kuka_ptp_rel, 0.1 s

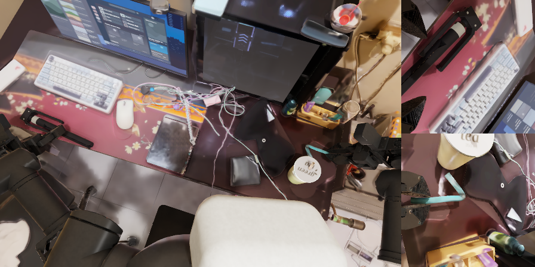R joints -22 -30 10 -78 27 11 85, 476 -276 60, 9 49 -87, 98 -18 0, 11. L joints 3 14 63 -97 -9 67 -52, 276 656 57, 67 14 -73, 50 -81 31, 92. Camera 104 65 1052, 30 9 -95, 30 -95 0

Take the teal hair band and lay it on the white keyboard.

R: PTP_REL {A1 -0.18, A2 -0.09, A3 -0.05, A4 -0.58, A5 0.01, A6 0.60, A7 0.53}
R: GRIP(3.9)
L: PTP_REL {A1 2.08, A2 0.08, A3 0.48, A4 -4.08, A5 2.16, A6 3.39, A7 0.14}
